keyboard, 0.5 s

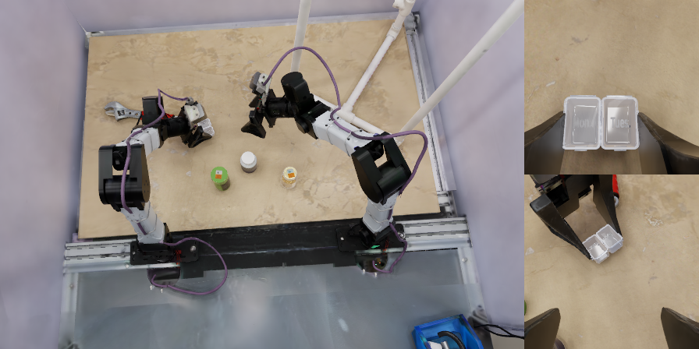R -47 1080 482, -91 38 16, 23 17 96, 82. L -184 1179 485, 82 47 34, 38 0 -92, 55. Camera 1215, -1 96 27, 100 1 0

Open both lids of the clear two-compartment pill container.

R> a32 f62 w14 i5 q19 l4 x1 L> f6 s1 z15
